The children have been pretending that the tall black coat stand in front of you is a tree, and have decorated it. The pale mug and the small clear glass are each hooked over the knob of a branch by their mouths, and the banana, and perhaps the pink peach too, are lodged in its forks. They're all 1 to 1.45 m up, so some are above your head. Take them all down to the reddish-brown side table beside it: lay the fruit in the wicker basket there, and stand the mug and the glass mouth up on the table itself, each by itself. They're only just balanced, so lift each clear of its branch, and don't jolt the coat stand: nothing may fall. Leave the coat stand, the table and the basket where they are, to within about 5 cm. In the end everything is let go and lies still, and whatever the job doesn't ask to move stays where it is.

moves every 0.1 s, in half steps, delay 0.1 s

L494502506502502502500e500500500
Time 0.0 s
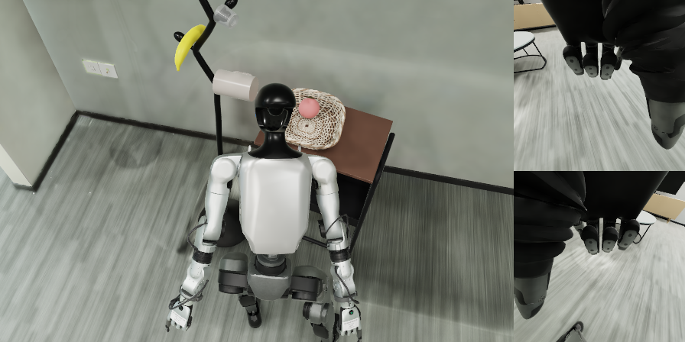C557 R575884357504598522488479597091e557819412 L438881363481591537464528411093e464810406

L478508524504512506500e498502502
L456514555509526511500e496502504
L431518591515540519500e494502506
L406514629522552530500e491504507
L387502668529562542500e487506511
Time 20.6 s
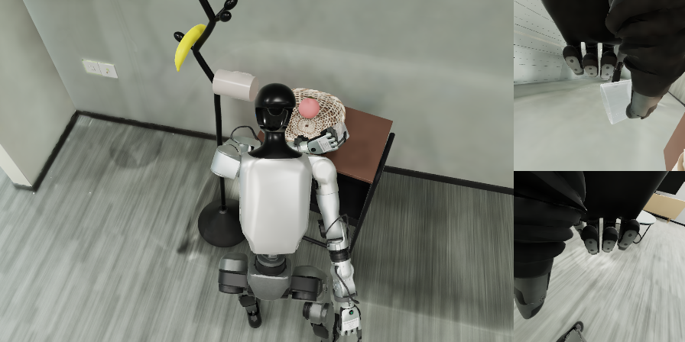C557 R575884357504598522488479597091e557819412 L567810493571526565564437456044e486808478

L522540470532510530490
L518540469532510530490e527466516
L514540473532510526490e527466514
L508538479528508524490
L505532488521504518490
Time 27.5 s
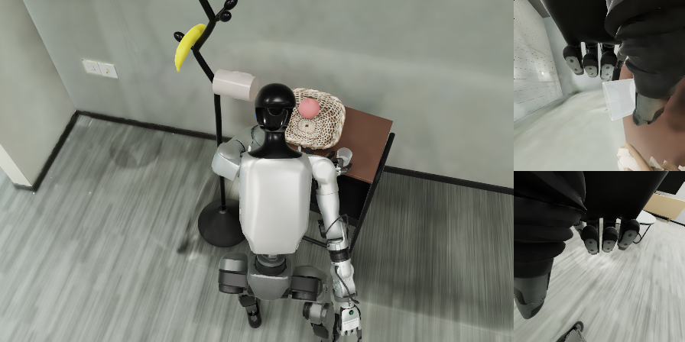C557 R575884357504598522488479597091e557819412 L572830485564524573576497435061e497799480

L478466468482496497500
L486476479471490492500
L495480490463486489500e508490501
L498482500457482485500e510498497
L496484506457480487500
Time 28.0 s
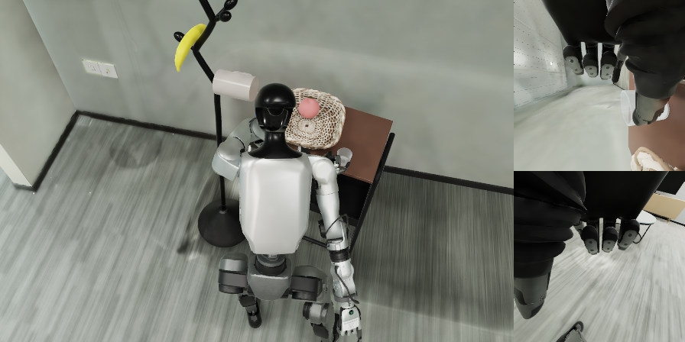C557 R575884357504598522488479597091e557819412 L569825482562533571578482441061e496794483

L492486505457480485500
L494484504457482485500
L493478508457482481496
L495476508457482481500
L495476508459482481500
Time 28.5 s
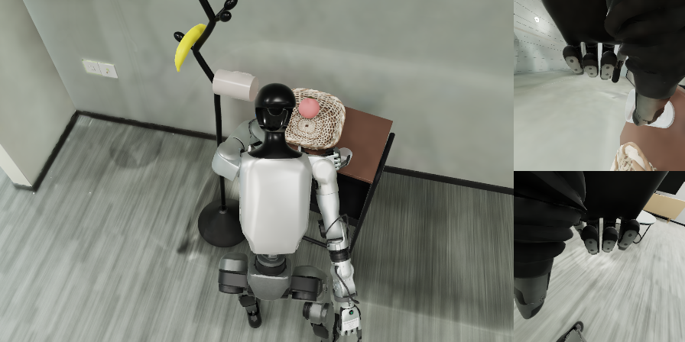C557 R575884357504598522488479597091e557819412 L567822483556549567582458462061e495796482

L497476508459482479500
L495476512459480479500
L495476514459480479500
L495476516462480477500
L495478518462480477500
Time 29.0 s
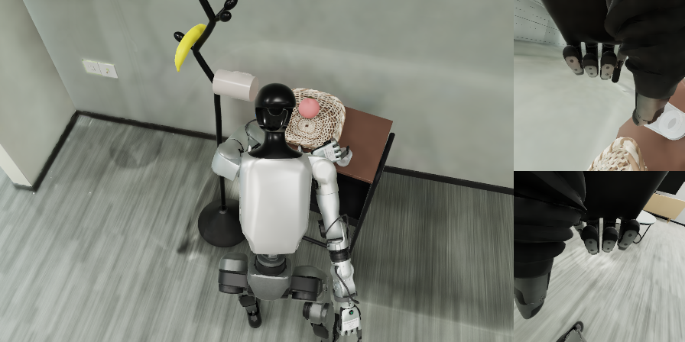C557 R575884357504598522488479597091e557819412 L566819486554560559578439490061e494799481

L492478521462480477500
L492476521462482477500
L492476521462482475500
L490478523464480473500
L488480525464478473500
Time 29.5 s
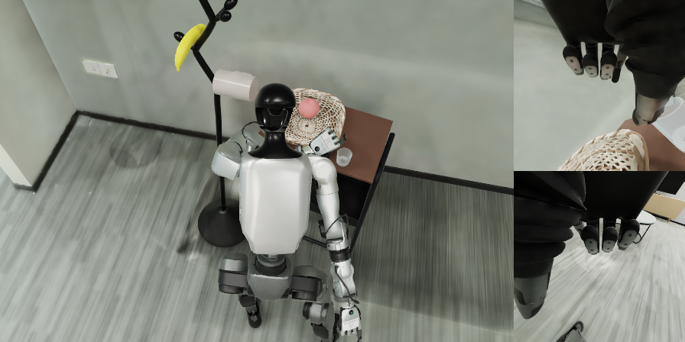C557 R575884357504598522488479597091e557819412 L563816492555567550567429522061e492803480

L486480525466480473500
L486480527466480471500e487530481
L484480527466480471500e486532479
L480478531470480470500
L480474531474480470500
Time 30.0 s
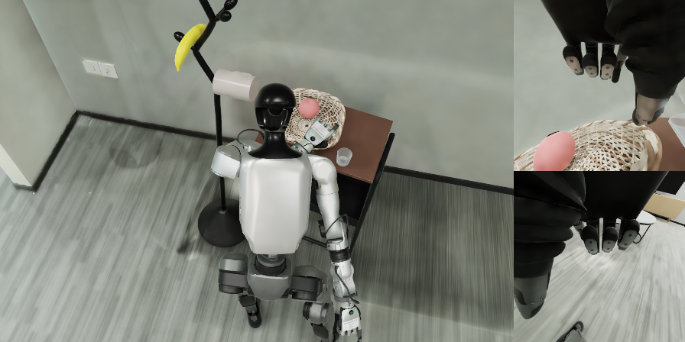C557 R575884357504598522488479597091e557819412 L559814500560568542544428555061e490810475

L474480530472480470500
L470484532470478468500
L466486532472478466500e488530471
L461488533474476466500e490530467
L457484533480476466500
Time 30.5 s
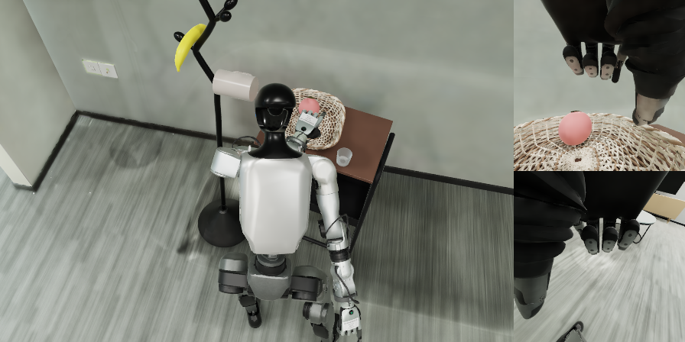C557 R575884357504598522488479597091e557819412 L550815508566565539515438577061e487814471

L455478535485476465500
L445486532485476465500
L437492533485474465500
L432492529488474467500e483526459
L430490523494474469500e485526457
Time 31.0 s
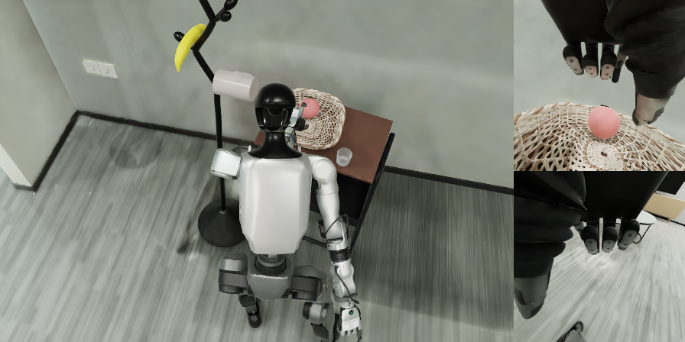C557 R575884357504598522488479597091e557819412 L538816516570555545487448584061e484819466

L445484516500480476500
L447476510508482479500
L439484507507480481500
L433490505505478480500
L434486499509480483500
